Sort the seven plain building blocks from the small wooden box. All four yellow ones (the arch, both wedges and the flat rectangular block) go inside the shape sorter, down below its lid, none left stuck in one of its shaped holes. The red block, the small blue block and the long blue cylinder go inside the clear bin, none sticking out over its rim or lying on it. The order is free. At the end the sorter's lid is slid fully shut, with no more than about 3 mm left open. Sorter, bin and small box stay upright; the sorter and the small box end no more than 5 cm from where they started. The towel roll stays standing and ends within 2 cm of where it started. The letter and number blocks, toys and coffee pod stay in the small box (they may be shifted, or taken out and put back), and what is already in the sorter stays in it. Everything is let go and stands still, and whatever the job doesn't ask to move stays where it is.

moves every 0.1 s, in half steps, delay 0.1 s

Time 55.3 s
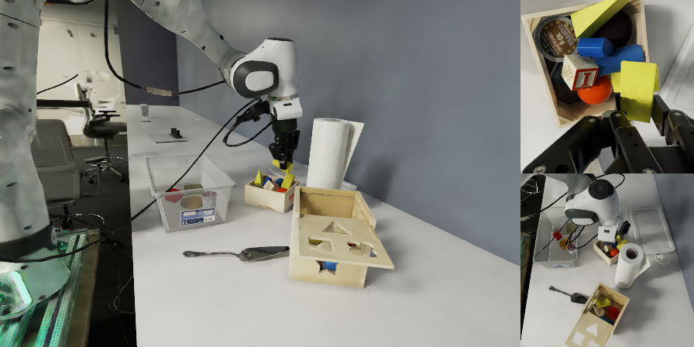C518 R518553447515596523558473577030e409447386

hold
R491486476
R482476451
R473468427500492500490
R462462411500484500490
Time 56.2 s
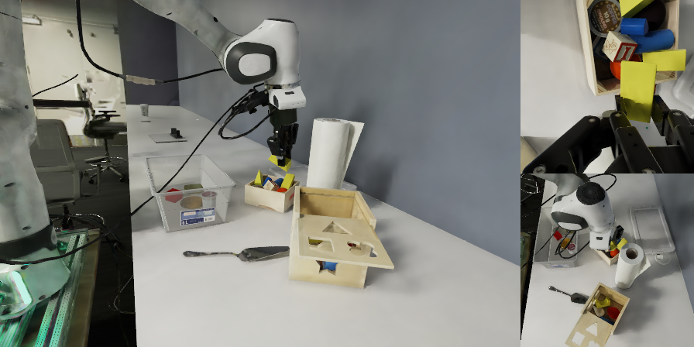C518 R514546431512597522549475583030e401443378

R461470407498446494490
R467470407496444495490
R477472407496442495490
R486472408496440495490
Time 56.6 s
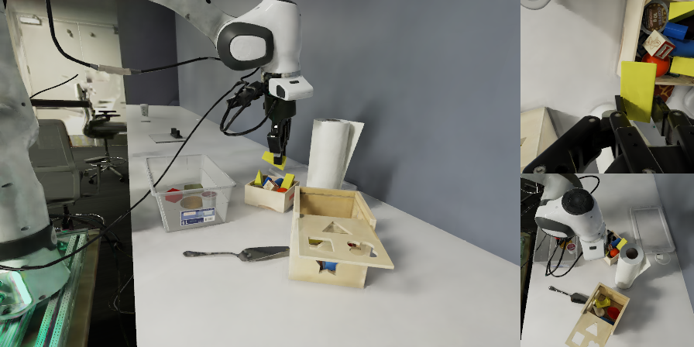C518 R510541417507597522528477593030e395440373

R501476408496440493490
R512476409496440493490
R527476413496440493490
R540476416496438493490
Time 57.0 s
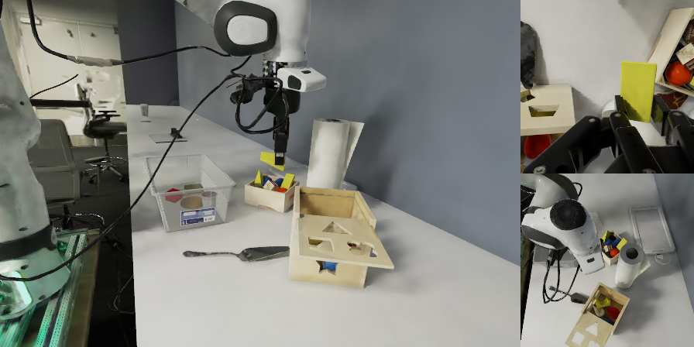C518 R509537401503598521498479598030e394440369

R554480420496438495490
R567488423495438495490
R579496426495440495490
R585502428493440496490
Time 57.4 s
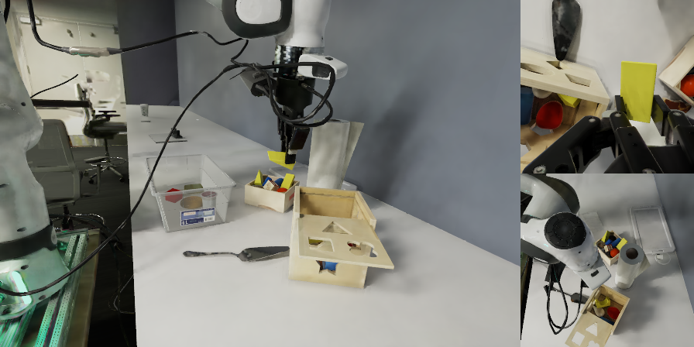C518 R513533390500598520474481595030e397441369

R588510429493442496490
R590514429493444496490
R591528432495446495490
R589538433495448495490
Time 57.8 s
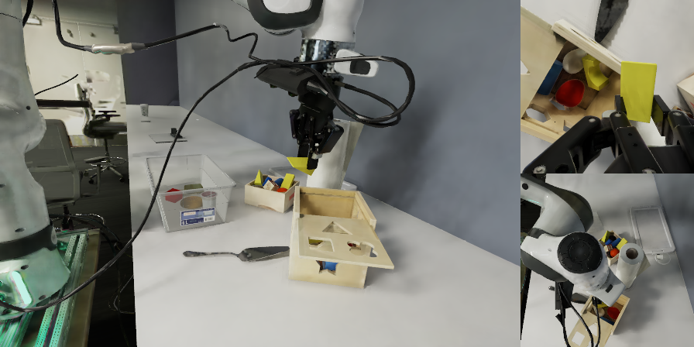C518 R523533377497599516448485584030e407444371

R574562452497460497490
R560582470499470498490
R542598494501480498490
R534604511503486497490
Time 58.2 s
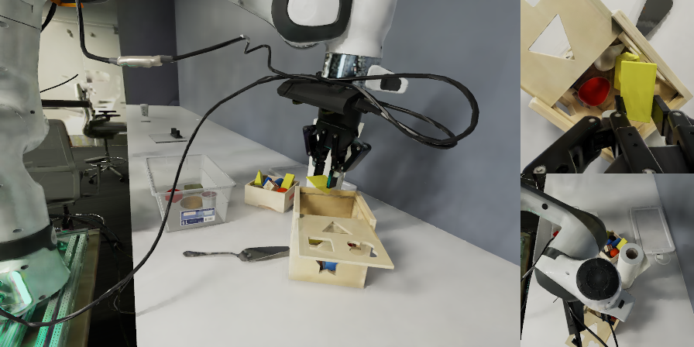C518 R529540370494599512437487577030e415448372

R528606519505490495490
R522608525507492494490
R518600526508494491490
R513590525508494491490
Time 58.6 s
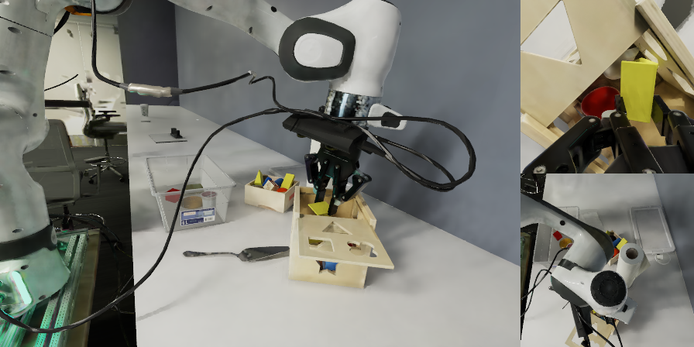C518 R530554371492599510435487575030e421452374

R514562521508494491490
R514538519508494491490
R515520516510496491490
R515512516510496491490
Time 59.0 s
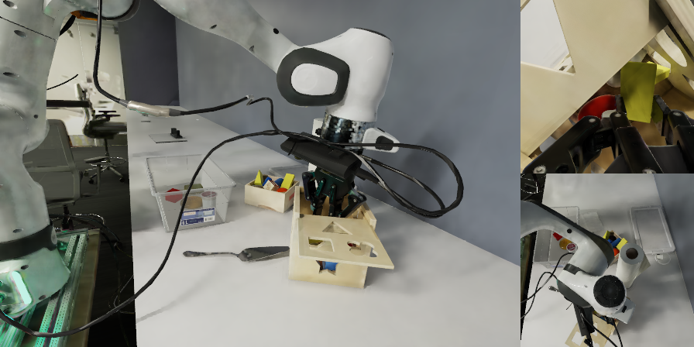C518 R530562372492599509435488575030e424453375

R515510516510496493515
R513512515509494493515
R512510511507496494515
R508510506505498496509
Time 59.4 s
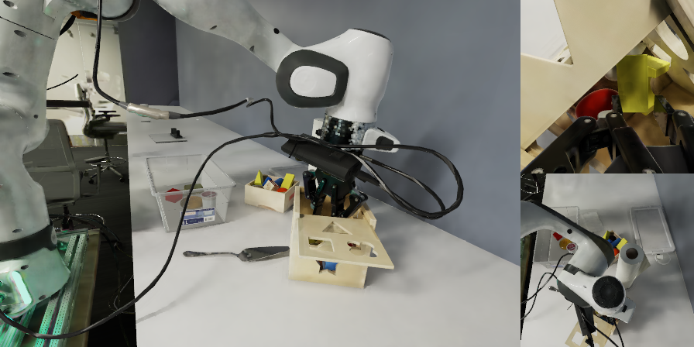C518 R532563373495599512434487574045e424454374

R504508501
R502504499
hold
hold
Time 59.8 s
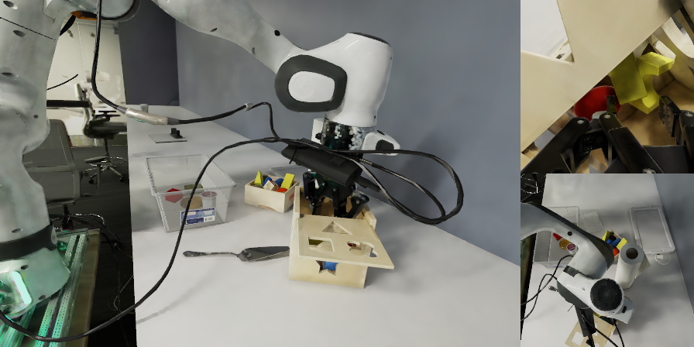C518 R532564373495599514433487573045e424454374

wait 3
R501480496
R502460493
R502436491
R499416488
R492402486
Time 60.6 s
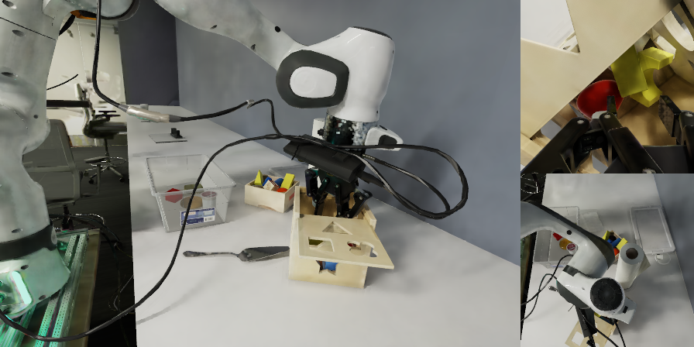C518 R533560374497599514433487573045e423453374

R488398480
R487398477495500504500
R487402475493500504500
R487430477493500506500
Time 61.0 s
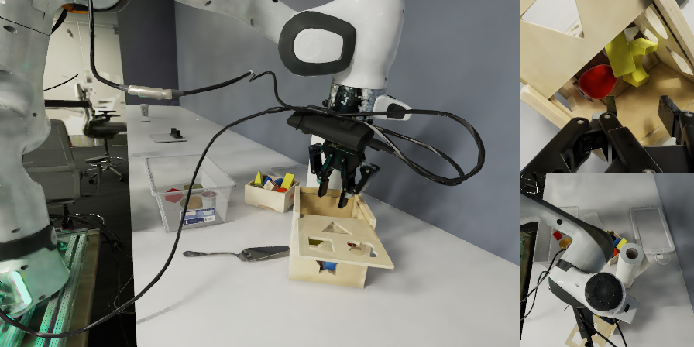C518 R534547373498599517432486572045e420451372

R486456481493502506500
R487480483491502507500
R487492483491502507500
R487494485491502507500
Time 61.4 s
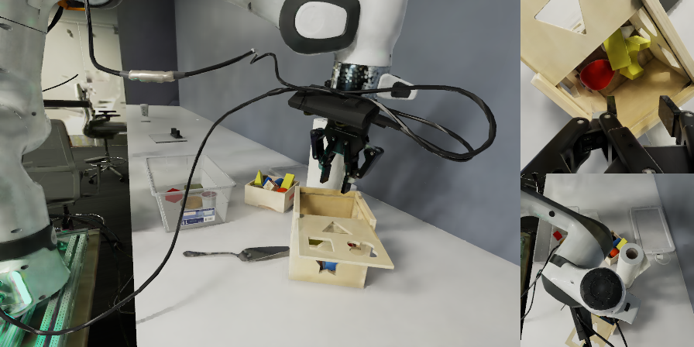C518 R534541372498599517432486572045e418450371

R487492485491502507500
R490492488493504506500
R496492493495504504500
R499494498
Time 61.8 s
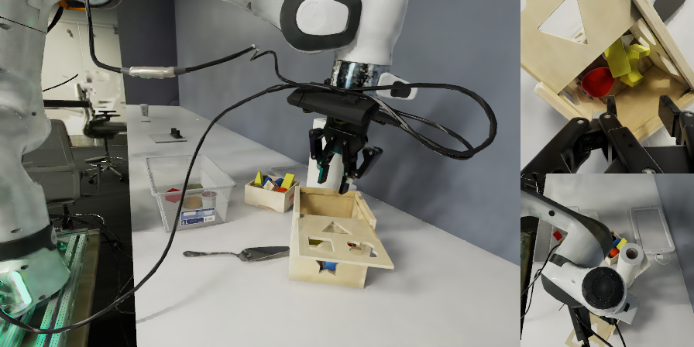C518 R533540370496599514433486573045e418450371

hold
hold
hold
hold
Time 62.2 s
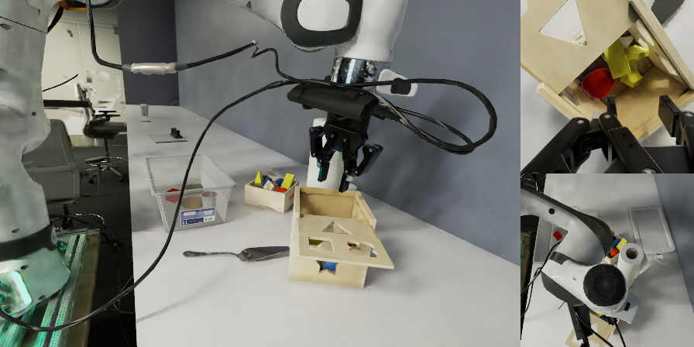C518 R532540371495599513433487573045e418450372

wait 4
R493480510
R484460523
R470448542
R456444558
R445450570499498498500
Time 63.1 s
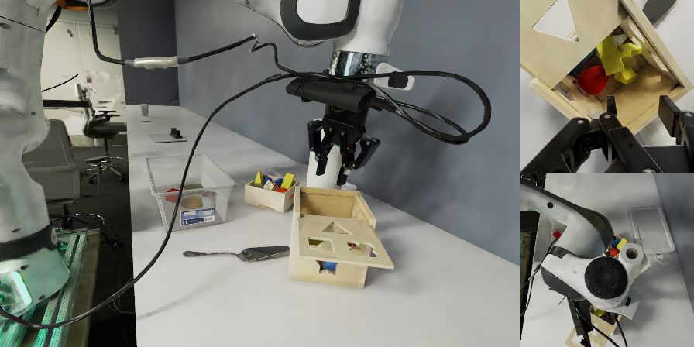C518 R531535375495599513433487573045e416448372

R436462574499496498500
R429474579498492499500
R424484578496490499500
R423488578496490499500
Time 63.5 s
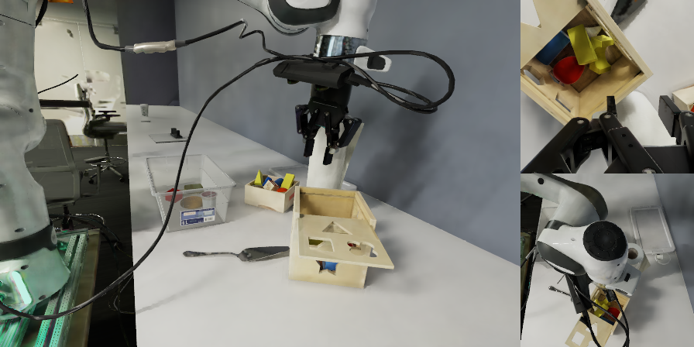C518 R524530386494599510431489572045e410445373

R424490578496490499500
R426492577496488499500
R430494576495488497500
R435498579495488497500
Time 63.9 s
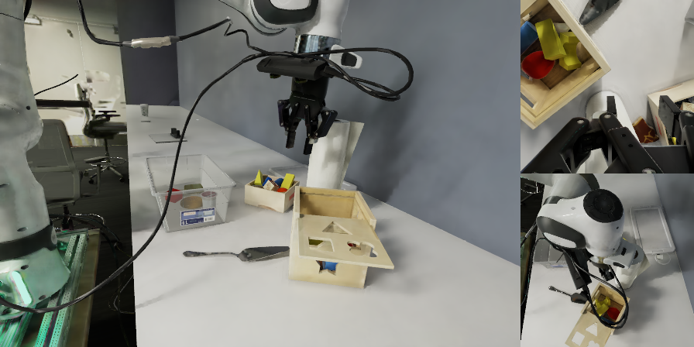C518 R517529396493599507428490568045e405443374

R440500580493488498500
R447502584493488498500
R455506584493486496500
R464508585493486498500
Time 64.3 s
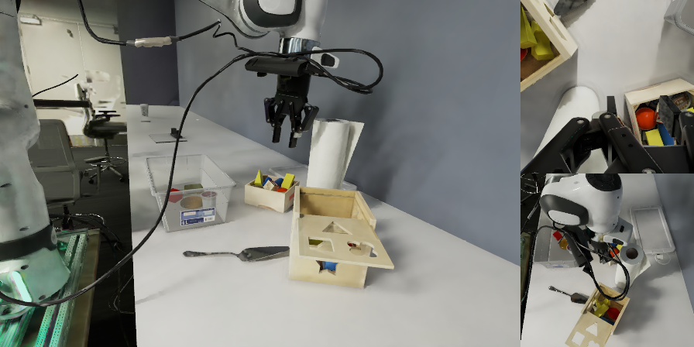C518 R510528411493600502423493563045e401442376

R473512587493486498500
R485516587493486498500
R500522587493486498500
R519524588491486498500
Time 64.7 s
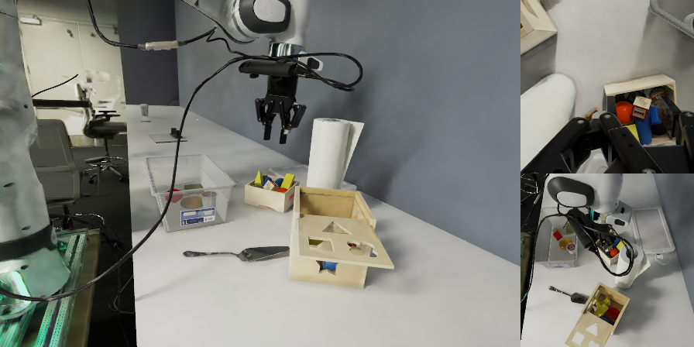C518 R505530424493600498419495558045e402443379

R532528589491488498500
R544530589491488498500
R550532588492488500500
R551534585492488500500
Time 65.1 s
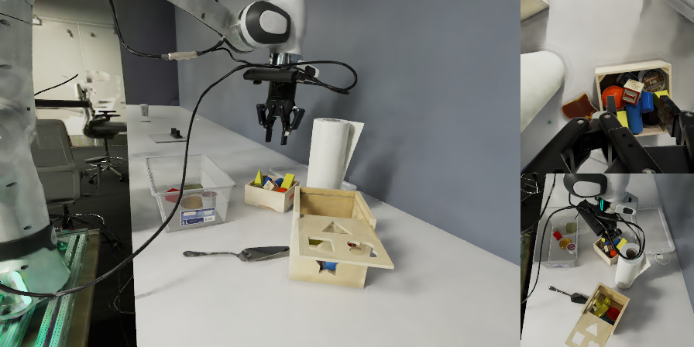C518 R509534436494600494415498553045e408447385

R553534583492488500500
R553538583492488502500
R553540583494490502500
R542530561496492501500
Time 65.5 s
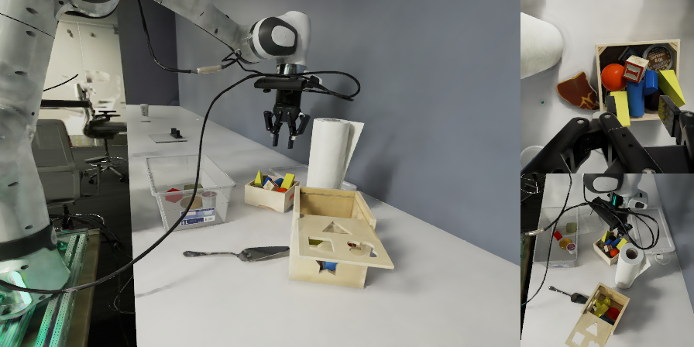C518 R514539445494599490412500548045e415453392

R538532554498494501500
R532532547
R529530544
R521522536
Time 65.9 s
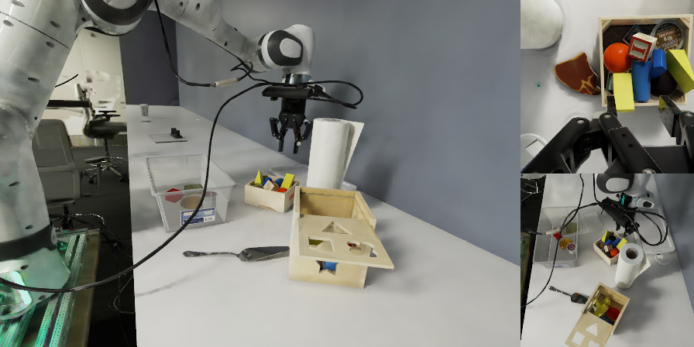C518 R519544452495599488411501546045e422459398

R516524529
R511524524
R508522521
R507522519
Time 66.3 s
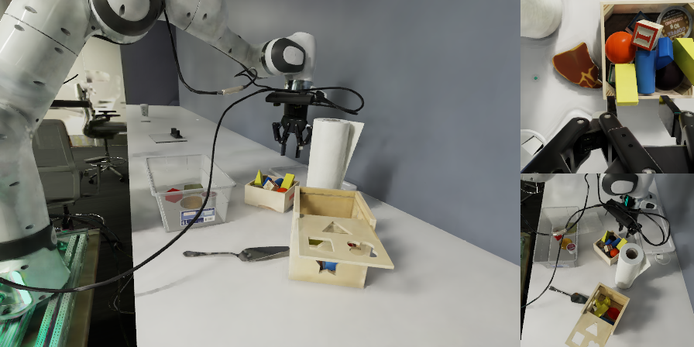C518 R521548455494599488411501545045e425463400

R507520519
R507520519
R510520520
R510518520
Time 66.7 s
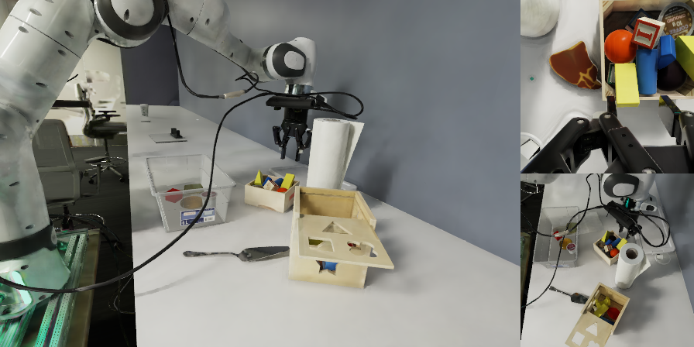C518 R521551456493599487411500546045e426464401

R510514520
R509508518
R509504518
R509502518
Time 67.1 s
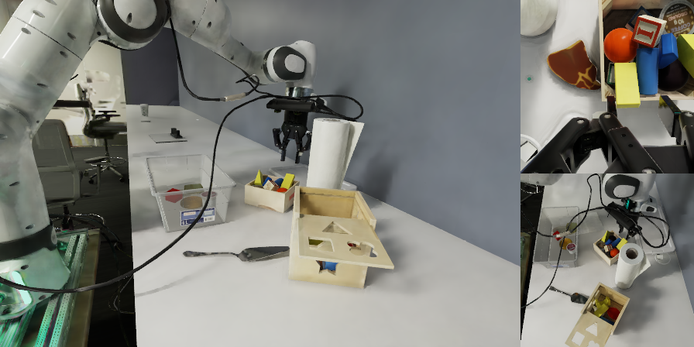C518 R522552457493599487411500545045e427465402

R508502514
R506504507
R504504501
R503502497
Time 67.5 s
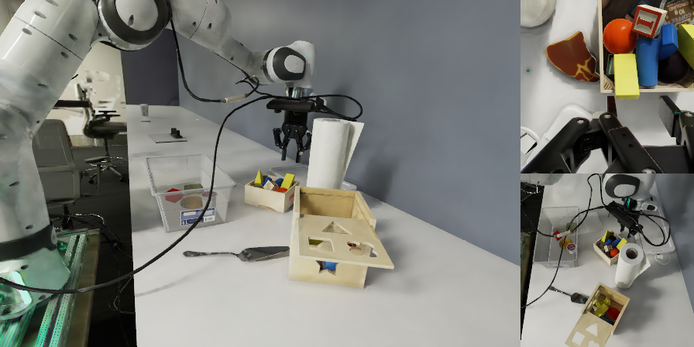C518 R522553459495599488411500545045e427466402

hold
hold
hold
hold
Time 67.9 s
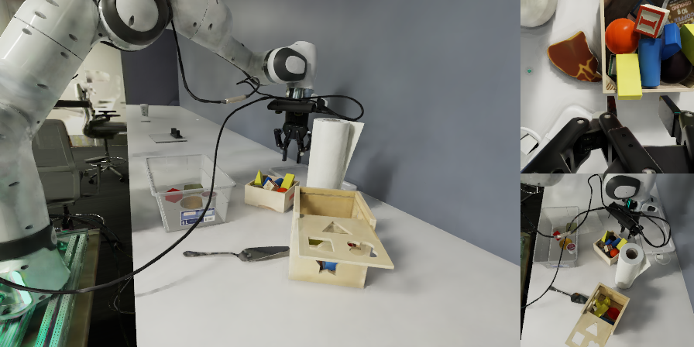C518 R523553458495599489411500545045e428466402

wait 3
R499520496498498501500
R500536494499498502500
R500544494
R500548492
R497544490
R493536490
